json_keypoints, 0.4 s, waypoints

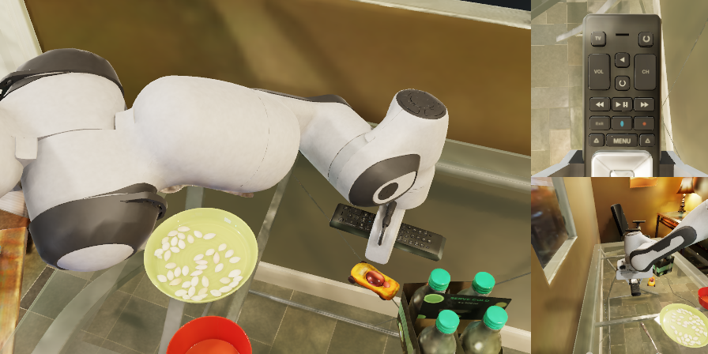R 740 133 17, -1 0 -100, 56 83 0, 42. Camera 423 -406 801, 13 66 -74, 98 -19 0
{"arm": {"points": [740.2, 132.9, 137.3, 722.1, 107.2, 17.3, 757.0, 158.8, 17.2]}}

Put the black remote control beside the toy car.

{"arm": {"points": [740.4, 132.8, 137.6, 716.5, 98.4, 17.7, 763.2, 167.5, 17.6]}}
